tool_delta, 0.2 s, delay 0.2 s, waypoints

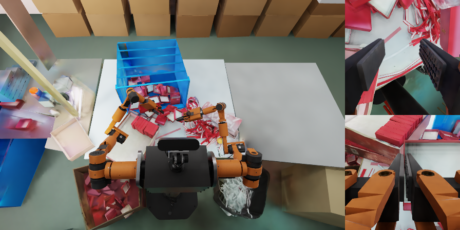R 72 1230 601, -82 57 -1, -1 0 100, 2. L -69 1218 652, 54 84 0, 83 -53 -15, 43. Camera 1507, 2 89 46, 100 -2 0

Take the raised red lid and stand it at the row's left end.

R499499500500500500498 L503584525477503481501
